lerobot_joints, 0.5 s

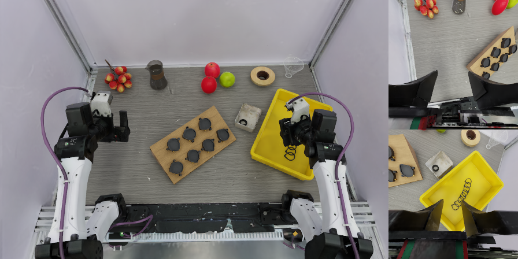R joints -10 46 40 -32 -17 -25, 260 -315 178, 78 15 -60, 31 -93 17, 51. L joints 7 50 54 -45 12 6, 254 301 228, 76 -13 -64, -13 -99 6, 84. Camera -173 15 951, 50 1 -87, -1 -100 -2
{"right_j1.pos": -10.0, "right_j2.pos": 46.2, "right_j3.pos": 39.7, "right_j4.pos": -32.3, "right_j5.pos": -16.9, "right_j6.pos": -25.0, "right_grip.pos": 60, "left_j1.pos": 6.7, "left_j2.pos": 50.2, "left_j3.pos": 54.0, "left_j4.pos": -44.9, "left_j5.pos": 12.0, "left_j6.pos": 6.3, "left_grip.pos": 100}

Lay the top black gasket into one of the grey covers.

{"right_j1.pos": -8.4, "right_j2.pos": 65.2, "right_j3.pos": 46.0, "right_j4.pos": -47.5, "right_j5.pos": -6.7, "right_j6.pos": -60.7, "right_grip.pos": 59, "left_j1.pos": 18.4, "left_j2.pos": 51.5, "left_j3.pos": 57.7, "left_j4.pos": -47.1, "left_j5.pos": 11.9, "left_j6.pos": 6.3, "left_grip.pos": 100}
